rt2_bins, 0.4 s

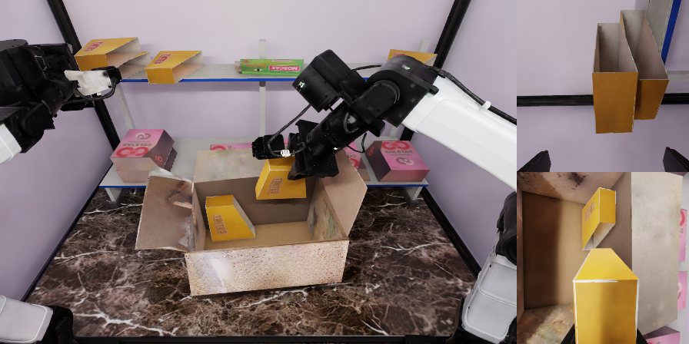R 245 -63 307, 33 43 -84, 91 10 41, 31. L 444 415 438, 99 13 1, 1 0 -100, 85. Camera -173 0 653, 76 1 -65, 0 -100 -1

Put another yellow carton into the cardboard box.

0 139 127 97 118 139 125 173 151 129 130 128 128 128 16
